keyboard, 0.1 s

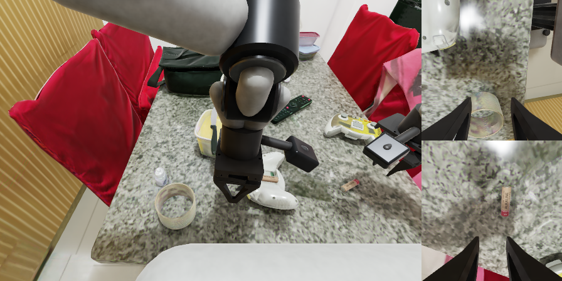R 354 336 257, -1 100 -1, -45 0 90, 27. L 42 317 193, -2 99 -16, -12 -16 -98, 39. Base. Camera 440, 0 72 70, 100 0 0

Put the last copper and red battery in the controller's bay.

R> f2 w2 z2 L> a2 r2 s1 e1 B 0 0 0.1
